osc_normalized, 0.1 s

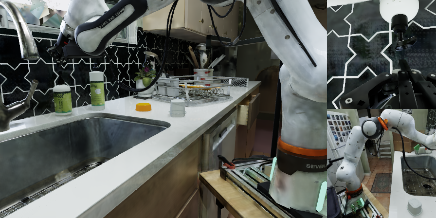R 588 640 459, 66 40 -64, -52 85 0, 0. Camera -414 515 459, 93 -30 -20, -30 -95 0

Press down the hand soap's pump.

[0.000, 0.000, 0.000, 0.000, 0.000, 0.000, 1.00]
